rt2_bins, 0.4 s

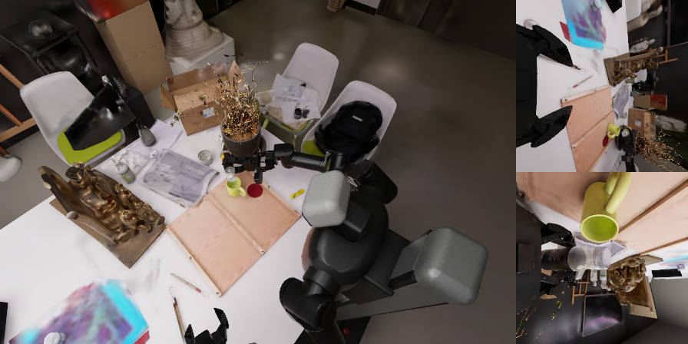R 664 -152 140, 78 52 -34, 30 16 94, 54. L 277 441 234, 76 -31 -57, -38 -93 0, 92. Camera 73 366 1356, 30 -42 -86, -81 -59 0

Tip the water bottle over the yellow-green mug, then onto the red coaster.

0 128 128 128 128 128 128 219 128 128 128 128 128 128 0
